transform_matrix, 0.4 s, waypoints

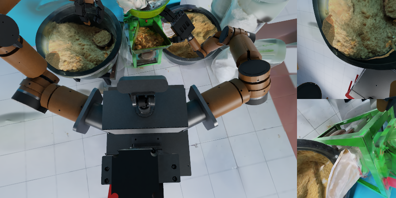R 543 -129 536, 26 65 -71, -88 -14 -45, 150, tips -96 -47 167, -185 -207 113, -162 -231 108, -37 -90 42, -19 -109 34. L 429 278 773, -64 8 -77, 71 -31 -63, 60, tips -94 72 151, -112 136 153, -84 150 151, -37 91 42, -18 109 36. Camera -221 -20 1591, 25 0 -97, -3 -100 -1
right matrix: 0.395 -0.880 0.263 0.543 -0.746 -0.140 0.651 -0.129 -0.536 -0.454 -0.712 0.536; gripper: 0.150; thumb: -0.096 -0.047 0.167; index: -0.185 -0.207 0.113; middle: -0.162 -0.231 0.108; ring: -0.037 -0.090 0.042; little: -0.019 -0.109 0.034
left matrix: 0.292 0.714 -0.636 0.429 0.946 -0.314 0.081 0.278 -0.142 -0.625 -0.767 0.773; gripper: 0.060; thumb: -0.094 0.072 0.151; index: -0.112 0.136 0.153; middle: -0.084 0.150 0.151; ring: -0.037 0.091 0.042; little: -0.018 0.109 0.036

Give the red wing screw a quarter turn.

right matrix: 0.394 -0.881 0.263 0.542 -0.745 -0.138 0.652 -0.129 -0.538 -0.453 -0.711 0.532; index: -0.185 -0.207 0.114; middle: -0.162 -0.232 0.107
left matrix: 0.291 0.714 -0.637 0.429 0.946 -0.314 0.080 0.278 -0.143 -0.626 -0.767 0.773; middle: -0.084 0.149 0.150; little: -0.018 0.109 0.035
